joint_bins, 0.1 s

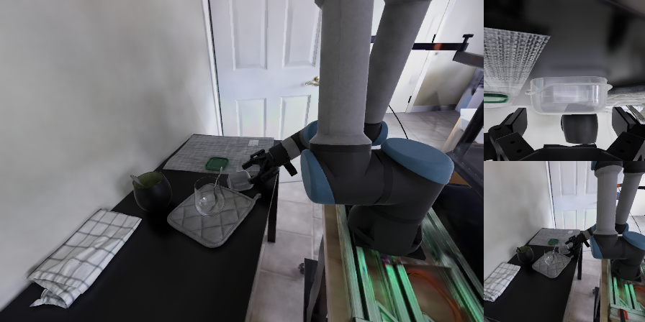R joints -257 -68 152 -142 -30 55, 389 -136 39, 78 46 -43, -50 86 0, 85. Camera 209 417 467, 28 -79 -54, -95 -30 -6

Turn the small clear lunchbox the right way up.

129 130 128 124 128 130 209
